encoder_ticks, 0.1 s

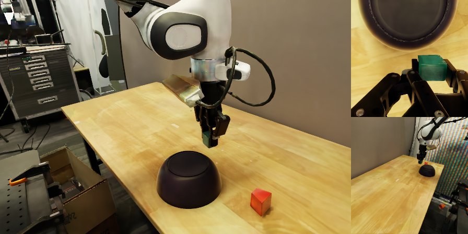R joints -6 30 -7 -111 7 141 -8, 610 -134 99, 1 2 -100, 17 99 2, 34. Camera 275 -526 409, 46 78 -43, 84 -54 -6
1981,2388,1967,786,2124,3650,1960,34

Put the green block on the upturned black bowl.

1969,2294,1962,650,2102,3693,1896,0
